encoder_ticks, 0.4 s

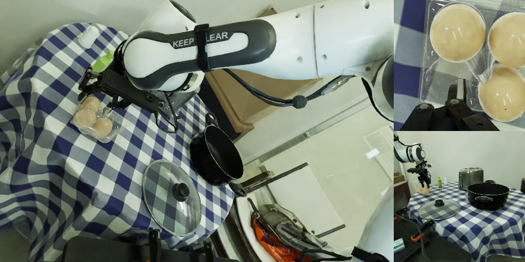R joints 29 34 0 -117 -3 150 31, 511 294 49, 0 -1 -100, -3 100 -1, 63. Camera 6 495 508, 63 -63 -45, -14 -67 73
2382,2432,2052,711,2010,3758,2398,63

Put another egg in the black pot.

2374,2445,2058,726,2014,3764,2373,30
